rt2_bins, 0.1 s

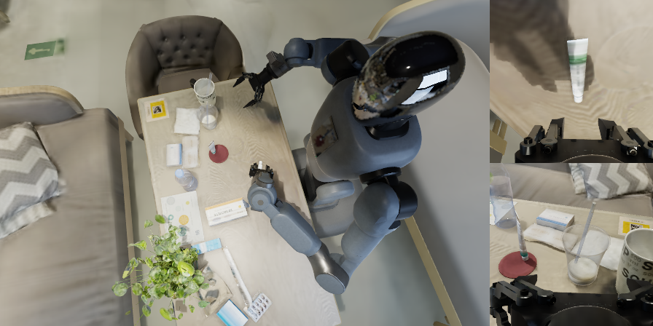R 306 -345 157, 80 19 -57, 24 -97 2, 103. L 261 -60 84, -15 -57 -81, 93 -35 8, 41. Camera 385 259 1260, -5 -28 -96, -98 18 0

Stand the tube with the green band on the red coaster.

0 128 128 128 128 128 128 0 128 127 126 128 132 130 151
